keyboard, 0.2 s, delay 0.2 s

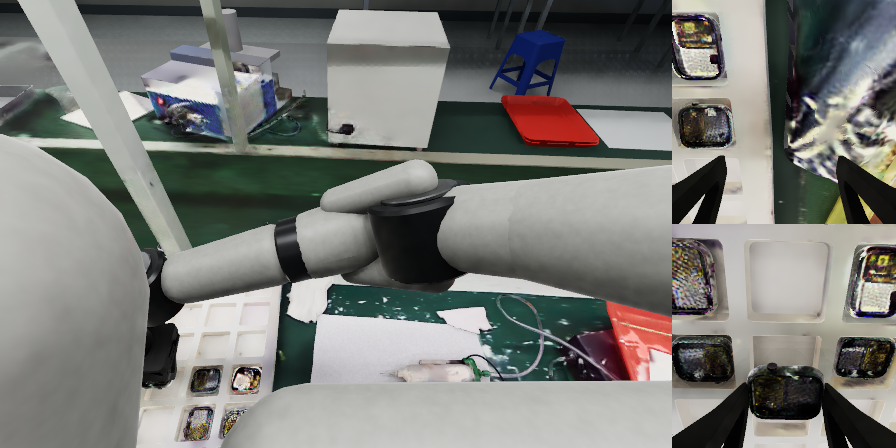R -273 518 185, -1 100 -1, -100 -1 -7, 45. L -464 503 177, 0 100 0, -100 0 -4, 69. Base. Camera 580, 0 72 69, 100 0 0

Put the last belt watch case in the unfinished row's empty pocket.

R> a5 f1 s1 q1 j1 x13
